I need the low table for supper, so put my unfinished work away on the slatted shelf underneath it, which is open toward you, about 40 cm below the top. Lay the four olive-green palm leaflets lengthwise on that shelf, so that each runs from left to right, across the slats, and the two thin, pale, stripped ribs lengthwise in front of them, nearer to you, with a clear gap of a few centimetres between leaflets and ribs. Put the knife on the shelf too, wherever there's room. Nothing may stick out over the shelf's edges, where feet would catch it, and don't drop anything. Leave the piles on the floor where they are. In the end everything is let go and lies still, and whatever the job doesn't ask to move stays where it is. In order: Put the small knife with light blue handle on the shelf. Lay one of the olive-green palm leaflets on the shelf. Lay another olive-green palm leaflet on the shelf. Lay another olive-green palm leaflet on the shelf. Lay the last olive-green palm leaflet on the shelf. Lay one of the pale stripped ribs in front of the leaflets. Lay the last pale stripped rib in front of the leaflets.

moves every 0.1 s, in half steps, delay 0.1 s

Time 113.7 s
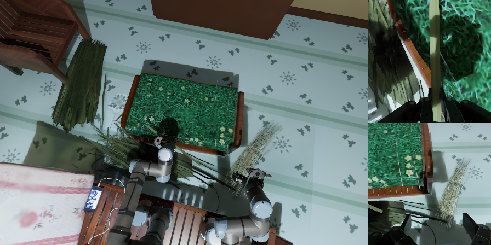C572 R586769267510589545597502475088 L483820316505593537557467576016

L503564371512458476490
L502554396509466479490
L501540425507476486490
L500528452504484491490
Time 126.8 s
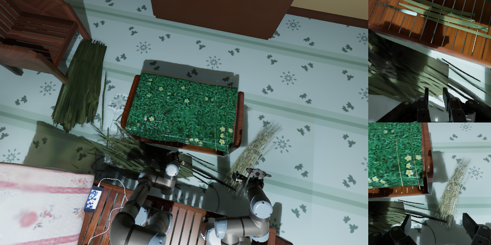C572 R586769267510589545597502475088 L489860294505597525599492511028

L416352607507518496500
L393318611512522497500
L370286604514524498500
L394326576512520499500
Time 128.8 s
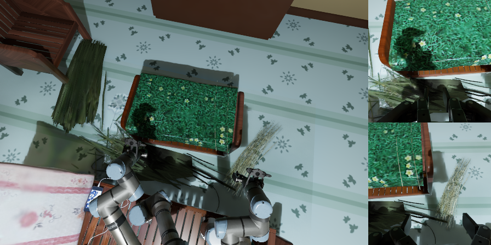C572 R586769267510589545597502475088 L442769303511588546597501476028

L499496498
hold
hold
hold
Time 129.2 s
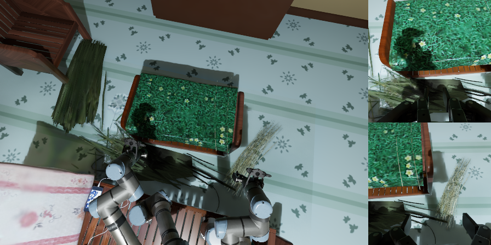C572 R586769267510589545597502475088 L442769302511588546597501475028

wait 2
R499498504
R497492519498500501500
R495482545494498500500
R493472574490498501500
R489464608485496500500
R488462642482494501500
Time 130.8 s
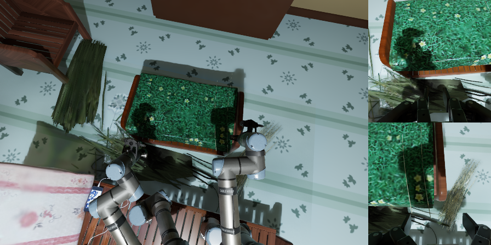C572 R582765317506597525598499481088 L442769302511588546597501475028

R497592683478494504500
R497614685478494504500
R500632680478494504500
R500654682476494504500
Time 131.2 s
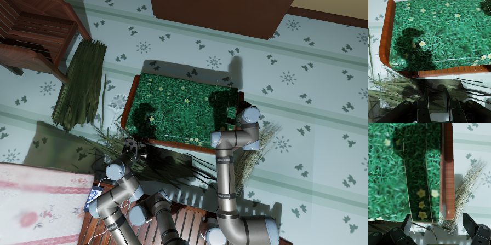C572 R581777342504599516599498484088 L442769302511588546597501475028

R503670675477494506500
R504672656477496506500
R504662631481496505500
R504640602483498505500
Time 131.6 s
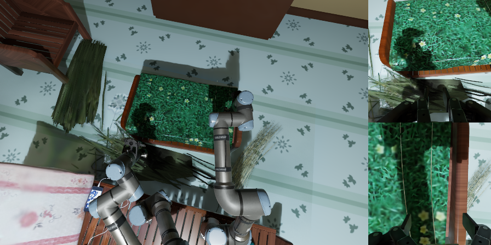C572 R581795363502600506599499486088 L442769302511588546597501475028

R502606572488498503500
R503570545492498502500
R502542524
R501522512
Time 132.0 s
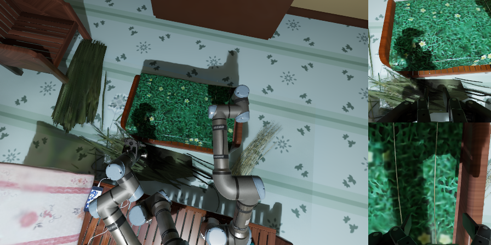C572 R582809373500600501599500487088 L442769302511588546597501475028

R502512506
R501506502
R501504502
hold
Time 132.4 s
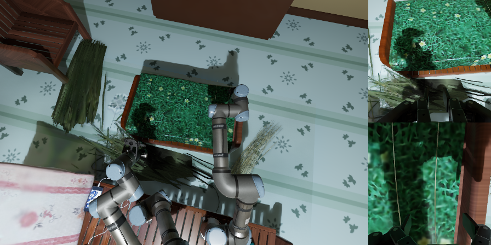C572 R582811374500600500599500488088 L442769302511588546597501475028

hold
hold
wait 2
R502512499500500500460
R502524499500502500460
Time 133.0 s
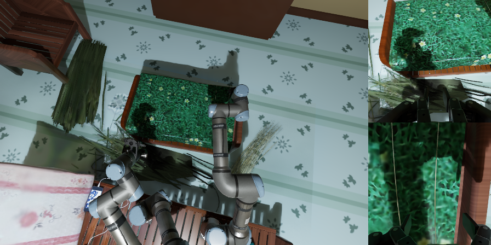C572 R582811374500600500599500488088 L442769302511588546597501475028

R502534499500502500460
R502538499
R502536499500502500460
R500534500500500500462
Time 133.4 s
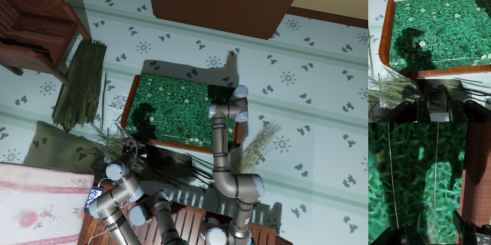C572 R582815374500600500599500487054 L442769302511588546597501475028

R500530500500500500474
R500528500500500500474
R500524500500500500486
R501522502
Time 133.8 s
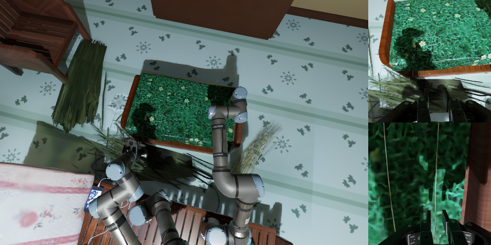C572 R582819374500600499599500487022 L442769302511588546597501475028

R500518500
R502516499
R500518500
R500518500
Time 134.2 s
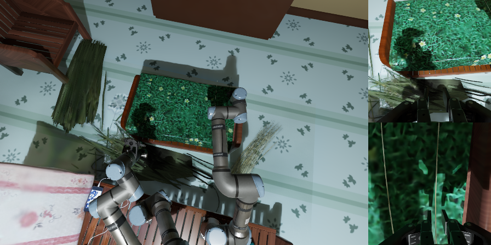C572 R582821374500600499599500487021 L442769302511588546597501475028

R500516500
R500516500
R500514500
R500514500
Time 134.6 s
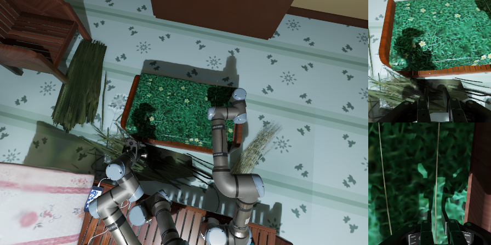C572 R582823374500600499599500487021 L442769302511588546597501475028

R500512500
R500512500
R500512500
R500512500
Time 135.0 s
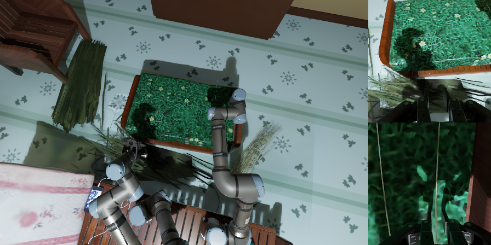C572 R582824374500600499599500487021 L442769302511588546597501475028

R500510500
R499510498
R499510498
R499510498
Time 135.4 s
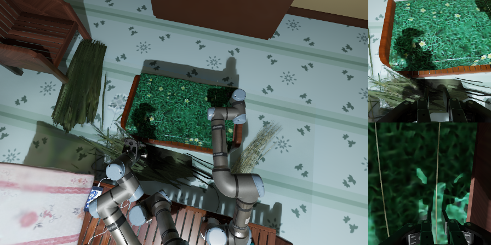C572 R582825374500600499599500487021 L442769302511588546597501475028

R500510500
R499510498
R499510498
R499510498
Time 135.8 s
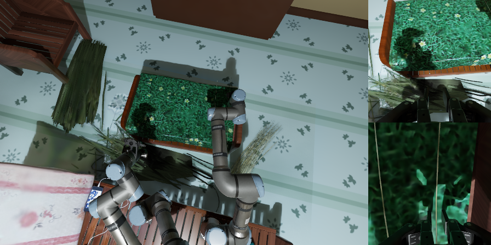C572 R582825374500600500599500487021 L442769302511588546597501475028

R499510498
R499510498
R499510498
R499510498
R499510498
R499510498
R499510498
R499510498
R499510498
R499510498
R499510498
R499510498
R499504498
R499500498
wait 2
R499500498500500500479
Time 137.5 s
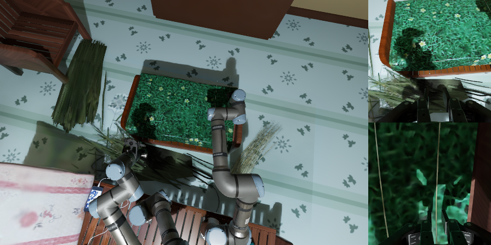C572 R582825374500600500599500487021 L442769302511588546597501475028

R500500500500500500479
R501500502500500500479
hold
R502496499500500500493
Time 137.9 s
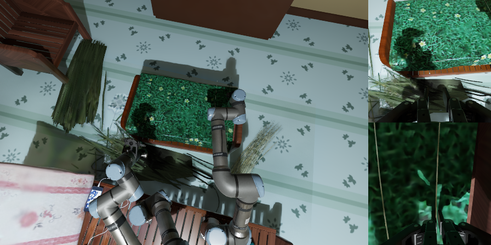C572 R582825374500600500599500487005 L442769302511588546597501475028

R501496502
R502496499
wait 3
R500486500
R500474500
R500462500
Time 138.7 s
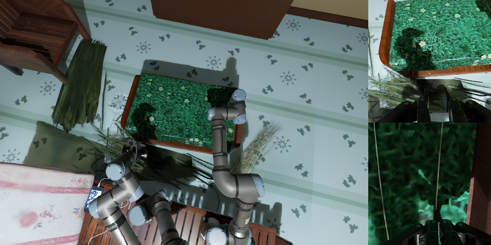C572 R582825374500600499599500487001 L442769302511588546597501475028

R500454500
R500448500
R500452500
R500462500
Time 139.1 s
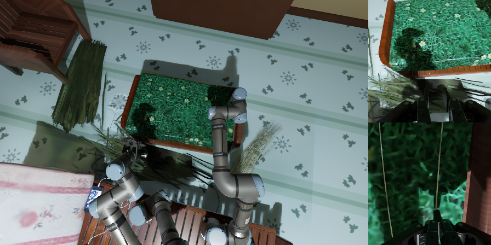C572 R582821374500600499599500487001 L442769302511588546597501475028

R500474500
R500484500
R500490500
R500494500
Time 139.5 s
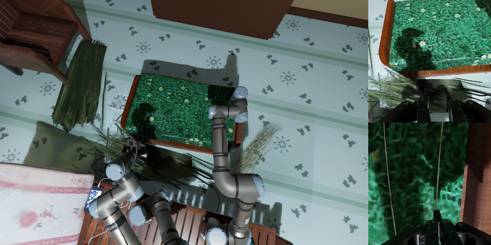C572 R582817374500600499599500487001 L442769302511588546597501475028

R500496500
hold
hold
hold
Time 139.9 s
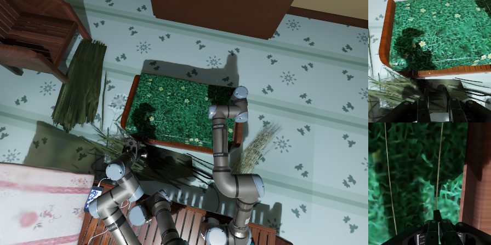C572 R582816374500600500599500487001 L442769302511588546597501475028

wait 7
R495498497
R483494492502494499499
R463488485501484498499
R437480473505474497499
R413472459507462494499
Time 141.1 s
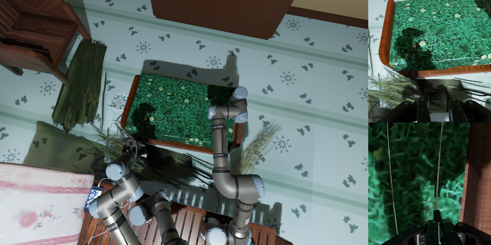C572 R581816373500600500599500489001 L442769302511588546597501475028

R392468442508450492499
R374466423508440490499
R361466404510432489499
R353470383511424487499
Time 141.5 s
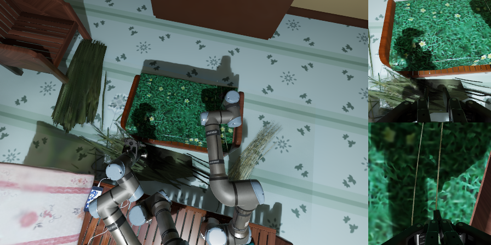C572 R569813367503600503600497508001 L442769302511588546597501475028

R350476364511418487499
R353484344512412484499
R361496328512410484499
R374508314514408482499
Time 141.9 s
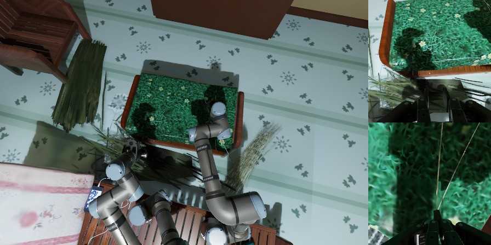C572 R551810352506599509591490540001 L442769302511588546597501475028

R388520304514406482499
R406532299514408482499
R422544299514410482499
R440554303514412482499
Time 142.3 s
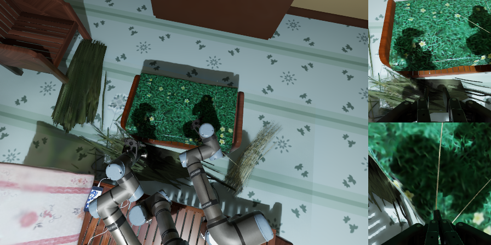C572 R537811329508598518569481570001 L442769302511588546597501475028

R457562313512416482499
R473566325512422482499
R485568343510430485499
R493566363510438485499
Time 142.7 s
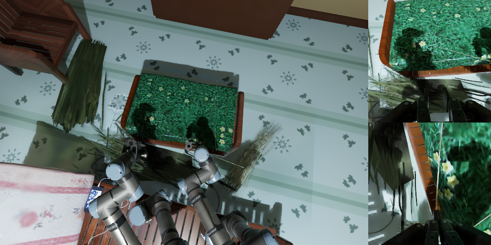C572 R531818306508596526539473588001 L442769302511588546597501475028

R499560385509448487499
R503552408508458490499
R504538435506470492499
R501526458503480495499
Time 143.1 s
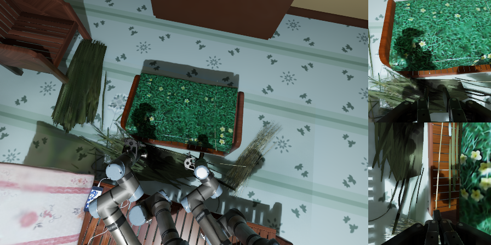C572 R530825291507595531516468593001 L442769302511588546597501475028

R500514477501488498499
R499508488502494499499
R498504494
hold
